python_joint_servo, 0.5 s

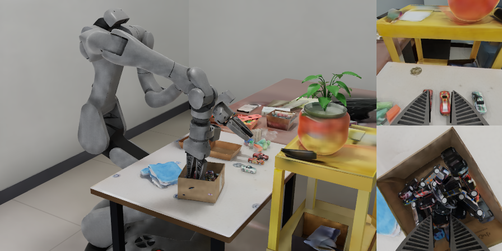R joints 42 -51 -136 -89 51 -46 55, 478 -322 64, -13 9 -99, 89 -44 -15, 28. L joints 65 6 20 -129 -44 72 48, 591 52 113, 80 -11 -58, -14 -99 0, 37. Camera 965 -1730 818, -32 88 -34, 94 34 0
right.servo_j([0.741, -0.886, -2.374, -1.561, 0.895, -0.803, 0.963])
right.gripper.move(0.028)
left.servo_j([1.141, 0.099, 0.351, -2.249, -0.768, 1.260, 0.843])
left.gripper.move(0.037)

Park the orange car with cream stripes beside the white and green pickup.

right.servo_j([0.846, -0.912, -2.414, -1.568, 0.844, -0.798, 1.068])
right.gripper.move(0.021)
left.servo_j([1.386, 0.542, 0.535, -2.432, -0.501, 0.761, 0.630])
left.gripper.move(0.038)
